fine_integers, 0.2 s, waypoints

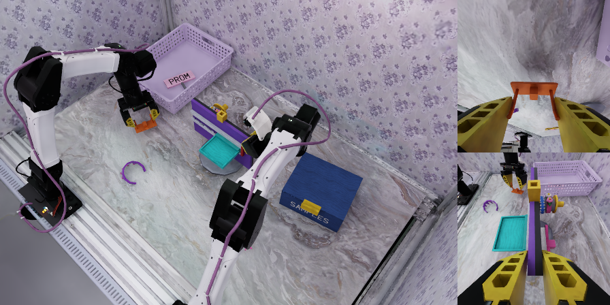R 443 -89 177, -1 78 -62, 100 0 -1, 18. L 340 270 65, -4 -25 -97, 92 -39 6, 58. Camera -68 -481 1057, 42 38 -82, 67 -74 -1
44322,-8928,17656,-16853,-16758,-8050,1797,34023,26976,6524,24586,16121,-2638,5802

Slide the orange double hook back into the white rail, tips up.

44305,-8932,17649,-16858,-16752,-8037,1774,36744,26397,8370,26528,12551,2131,1738
